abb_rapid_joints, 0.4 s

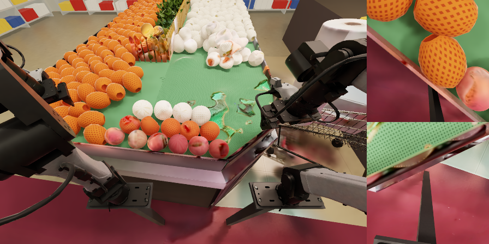R joints 10 58 59 -80 0 -1, 169 -242 135, 19 4 -98, 19 -98 -1, 94. L joints 45 82 84 -77 5 13, 212 470 183, 25 13 -96, 51 -86 2, 93. Camera -121 36 511, 63 4 -78, 1 -100 -4
T_ROB_R: MoveAbsJ [10.5,58.1,59.2,-79.6,0.0,-0.9], vmax, fine, tool0;
T_ROB_R: g_MoveTo 93.7;
T_ROB_L: MoveAbsJ [45.3,81.5,84.1,-77.0,5.4,13.2], vmax, fine, tool0;
T_ROB_L: g_MoveTo 93.1;

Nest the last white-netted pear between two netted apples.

T_ROB_R: g_MoveTo 94.0;
T_ROB_L: MoveAbsJ [45.3,81.2,86.0,-78.1,5.3,14.4], vmax, fine, tool0;
T_ROB_L: g_MoveTo 94.0;
